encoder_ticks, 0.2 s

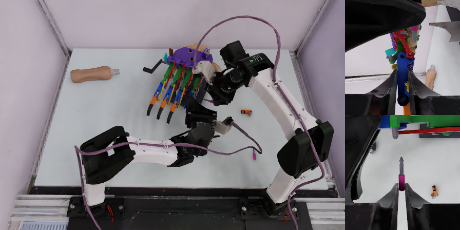R joints 25 100 100 -68 -20 -40, 326 -116 211, 19 46 -87, 93 -36 1, 9. L joints -67 109 61 41 -61 85, 322 -31 214, 99 -11 -6, -6 2 -100, 14. Camera -174 18 958, 51 2 -86, 2 -100 -1
2327,3181,3189,1273,1819,1589,9,1291,3284,2740,2509,1358,3019,14

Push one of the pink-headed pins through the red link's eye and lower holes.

2327,3181,3189,1273,1819,1589,0,1298,3289,2746,2509,1370,3020,0
